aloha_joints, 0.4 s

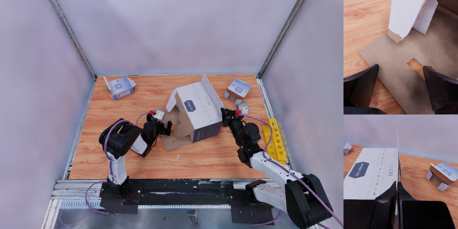R joints 22 65 23 47 2 0, 355 -169 219, 94 35 8, 35 -94 0, 2. L joints -27 110 25 71 -6 -1, 381 130 32, 91 -34 -24, -35 -94 0, 87. Camera -146 34 953, 53 5 -85, 6 -100 -2
[-0.471, 1.921, 0.435, 1.245, -0.112, -0.020, 1.00, 0.392, 1.141, 0.407, 0.822, 0.037, -0.003, 0.03]

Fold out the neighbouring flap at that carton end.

[-0.458, 1.933, 0.475, 1.351, -0.178, -0.009, 1.00, 0.392, 1.142, 0.407, 0.822, 0.037, -0.003, 0.00]
